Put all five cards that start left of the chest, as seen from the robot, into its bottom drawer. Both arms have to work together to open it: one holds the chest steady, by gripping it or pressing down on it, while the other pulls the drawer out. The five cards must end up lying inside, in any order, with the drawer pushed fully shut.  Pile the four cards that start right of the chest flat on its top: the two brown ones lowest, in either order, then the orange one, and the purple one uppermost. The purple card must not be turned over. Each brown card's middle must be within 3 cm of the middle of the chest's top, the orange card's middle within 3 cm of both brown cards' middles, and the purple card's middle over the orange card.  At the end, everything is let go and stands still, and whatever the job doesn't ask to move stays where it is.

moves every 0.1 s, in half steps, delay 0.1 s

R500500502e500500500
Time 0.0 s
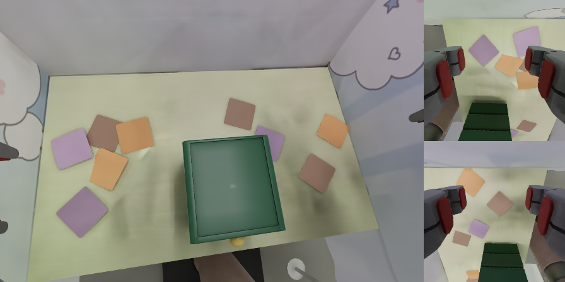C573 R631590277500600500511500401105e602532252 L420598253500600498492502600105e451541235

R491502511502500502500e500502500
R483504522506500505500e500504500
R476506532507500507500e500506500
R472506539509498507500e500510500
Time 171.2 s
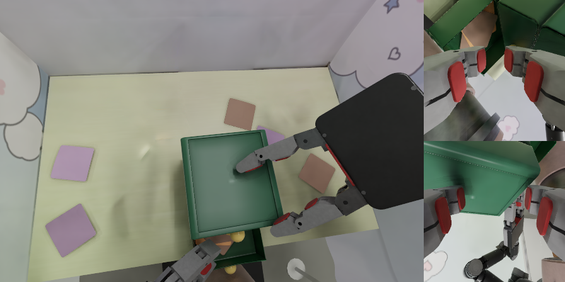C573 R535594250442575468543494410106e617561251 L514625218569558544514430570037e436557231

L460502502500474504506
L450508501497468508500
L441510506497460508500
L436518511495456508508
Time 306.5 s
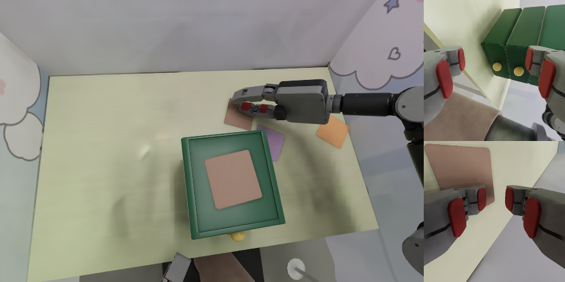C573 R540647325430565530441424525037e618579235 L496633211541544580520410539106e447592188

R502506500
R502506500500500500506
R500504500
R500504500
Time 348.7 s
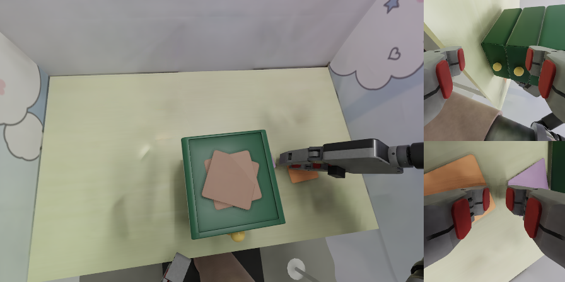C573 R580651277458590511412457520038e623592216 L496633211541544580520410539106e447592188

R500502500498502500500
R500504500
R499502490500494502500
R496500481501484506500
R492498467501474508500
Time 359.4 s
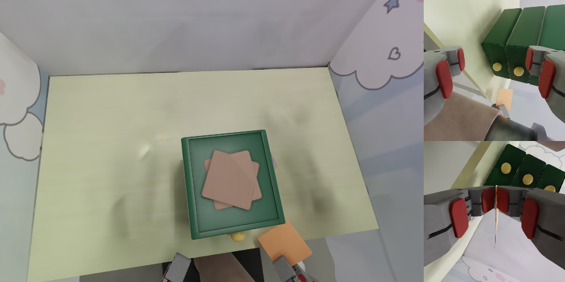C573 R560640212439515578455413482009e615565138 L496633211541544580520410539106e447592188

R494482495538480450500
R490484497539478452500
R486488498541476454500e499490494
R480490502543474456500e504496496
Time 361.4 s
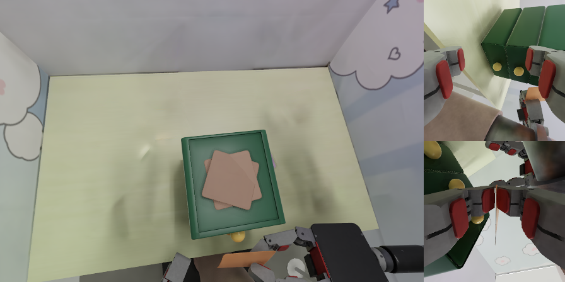C573 R532613216400507497499446416009e630589162 L496633211541544580520410539106e447592188

R488462499458484501500
R488462499460486498500
R488464499460488496500
R490466499460488494500
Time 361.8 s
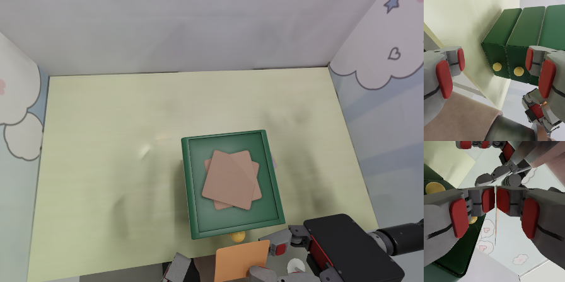C573 R530604216401503484507421439009e631594173 L496633211541544580520410539106e447592188

R492468499463488492500
R492466499463488490500
R490468499463488488500e487508549
R492468503465488486500e484506553
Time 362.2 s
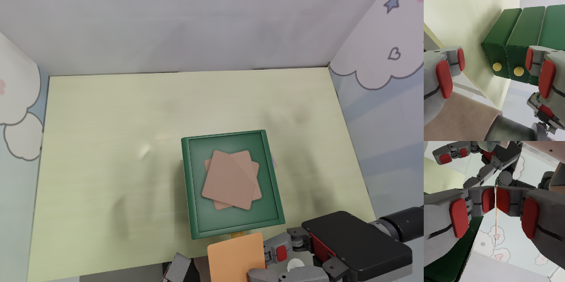C573 R528597215403503474506406467009e631596183 L496633211541544580520410539106e447592188

R492468503466488484500
R491468505468488482500
R493468505468488482500
R493470509470490481500
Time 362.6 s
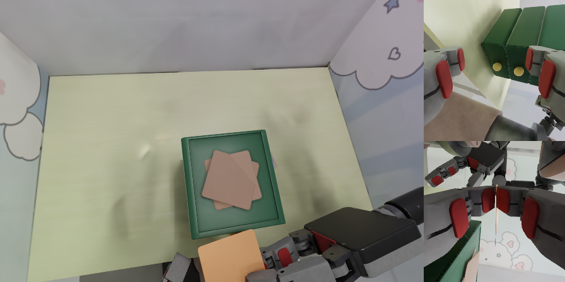C573 R526590216407506464495400494009e629596196 L496633211541544580520410539106e447592188

R493472513470490477500
R491472527479490472500
R491472541487492468500
R496482572514500465500
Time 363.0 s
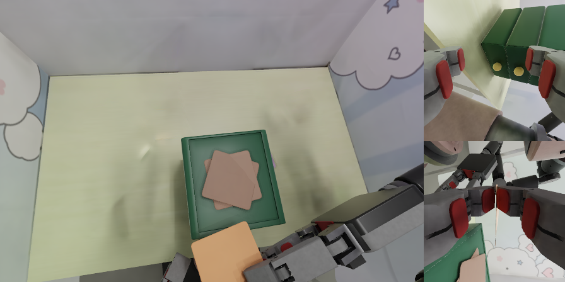C573 R524583220412516455476404514009e627592214 L496633211541544580520410539106e447592188

R499496599538506462500
R511506606548508463500
R522514609552510463500
R525514583535512460500
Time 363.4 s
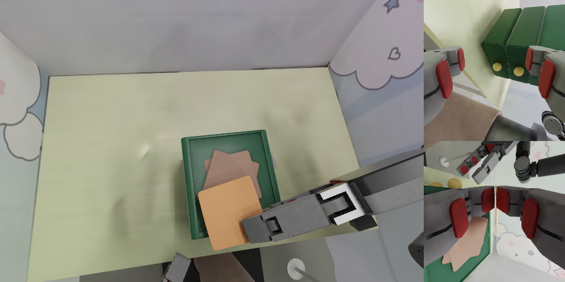C573 R525584240420551468449414491009e625578239 L496633211541544580520410539106e447592188

R526510561517514458500
R513502532505512472500
R500498504495510487500
R498498498497506494500
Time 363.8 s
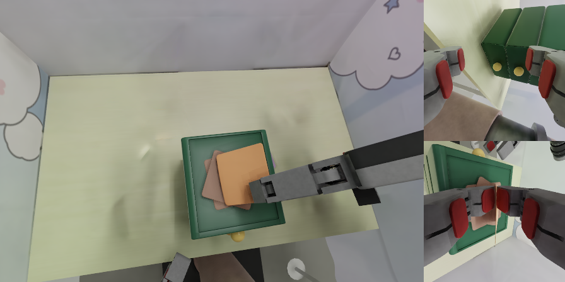C573 R530586251433572482428431489009e622563251 L496633211541544580520410539106e447592188

hold
hold
hold
hold
R500502502500500500523
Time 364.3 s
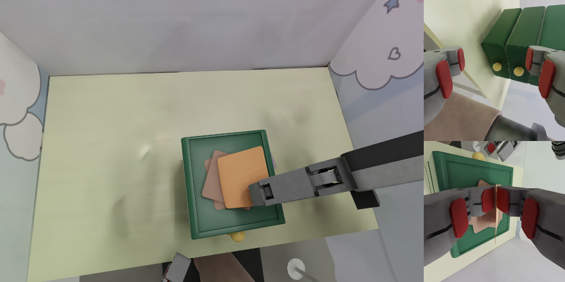C573 R529586251434573482427432491009e621562251 L496633211541544580520410539106e447592188

R500502500500500500523
R500500500500500500506
R500502500500500500506
R510490501
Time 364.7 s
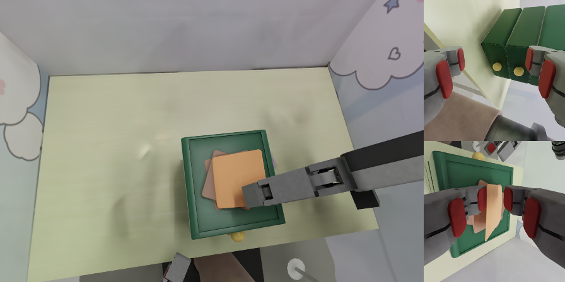C573 R529586250434573482427432491032e621562252 L496633211541544580520410539106e447592188

R520476502
R534462506
R542454507500500500505
R537458508516484498515
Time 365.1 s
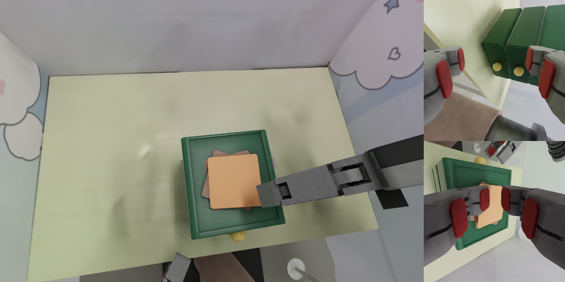C573 R535580251435573482427432491029e622557254 L496633211541544580520410539106e447592188

R534464506535466496512
R530468501540456498500
R528470497542450501506
R526476497542448503507
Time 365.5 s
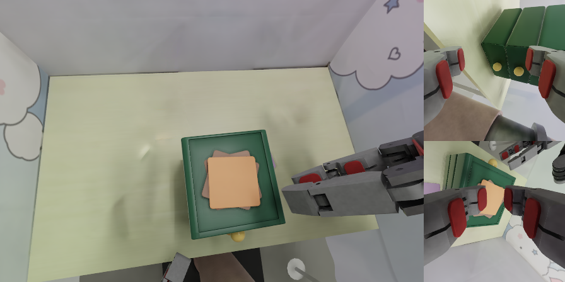C573 R542573251441579484433440455038e623547258 L496633211541544580520410539106e447592188

R523480496544448505500
R521484494542450507500
R519486496540448506500
R514492498540446506505
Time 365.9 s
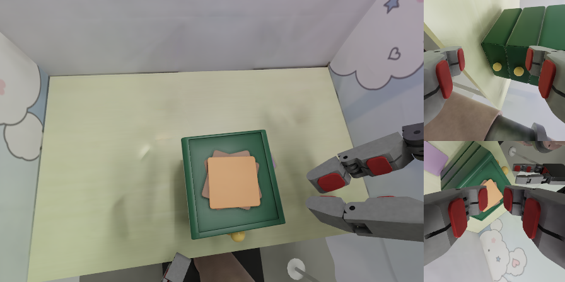C573 R547569250444582486462460417033e623541259 L496633211541544580520410539106e447592188

R512494499539448508507
R512498503539448508506
R510500505540448506500
R505504507540450506500
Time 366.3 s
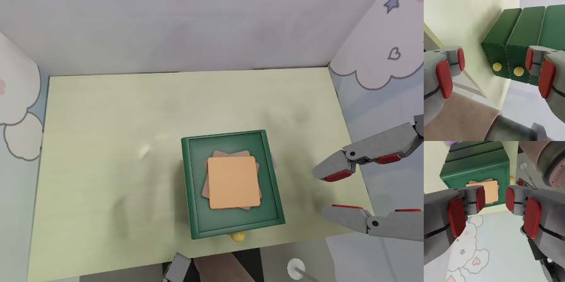C573 R550568251445582489502488401040e623540259 L496633211541544580520410539106e447592188

R503506510538452506500
R500510516536454506500
R498514518534456506508
R498520522532460503500
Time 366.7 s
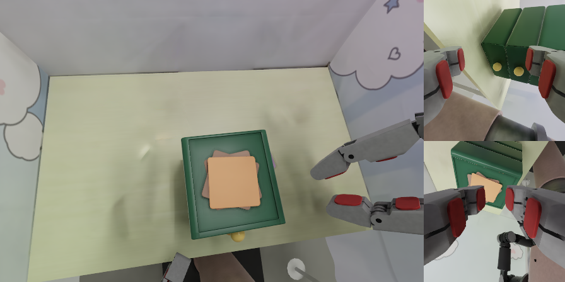C573 R551570253445583492540518410041e621542259 L496633211541544580520410539106e447592188

R497526524532462503500
R500540536528470503500
R501552550524478503500
R510570559500512498505
